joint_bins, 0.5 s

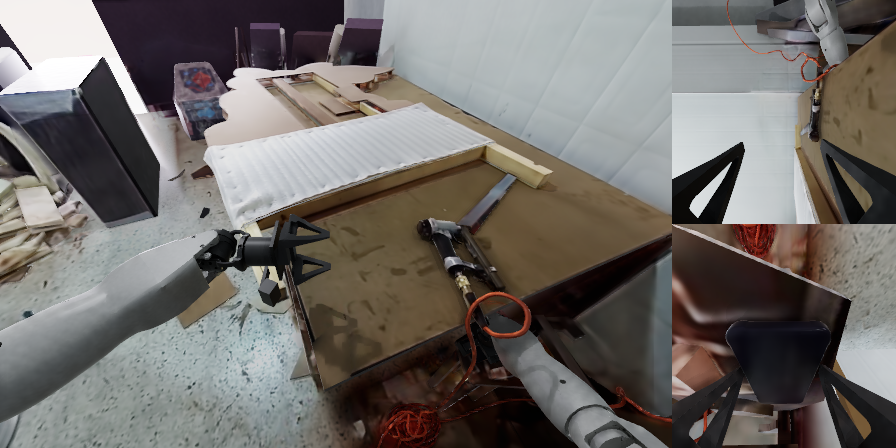R joints -16 -32 29 48 70 7 53, 517 -490 -431, 7 -25 -97, 96 29 0, 88. L joints 34 63 -50 -113 -28 -48 -4, 470 79 165, -1 -100 1, 0 -1 -100, 89. Torso joints -271. Base. Camera 156 58 545, 72 0 -70, 0 -100 0

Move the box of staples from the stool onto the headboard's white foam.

143 116 113 165 112 121 145 254 128 128 128 128 128 128 128 254 128 128 128 128
